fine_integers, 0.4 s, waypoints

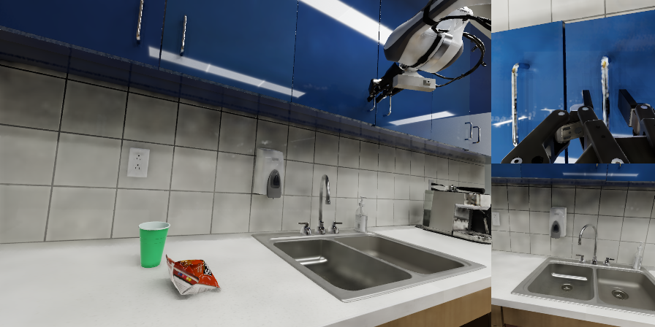R 573 -359 664, 87 -32 -38, 34 94 0, 33. Camera 29 450 297, 92 -40 6, -40 -91 8
57300,-35894,66425,3417,19331,-2318,3300

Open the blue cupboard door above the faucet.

57274,-36006,66573,3480,19306,-2321,0
